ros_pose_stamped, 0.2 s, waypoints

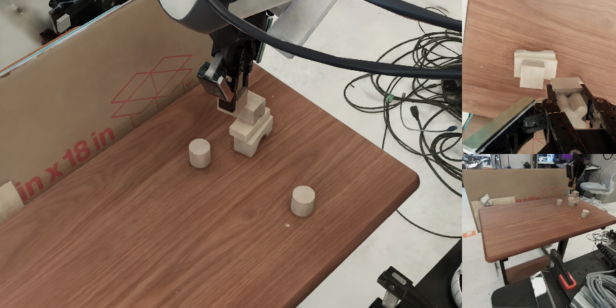R 640 -111 115, 0 2 -100, -33 94 2, 29. Camera 187 302 751, 47 -42 -78, -67 -74 0
pose: {position: {x: 0.6402, y: -0.1112, z: 0.1148}, orientation: {x: -0.168, y: 0.986, z: 0.012, w: 0.002}}
gripper: {position: 0.0290}

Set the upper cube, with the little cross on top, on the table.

pose: {position: {x: 0.6124, y: -0.0597, z: 0.1013}, orientation: {x: -0.332, y: 0.943, z: -0.001, w: 0.002}}
gripper: {position: 0.0001}
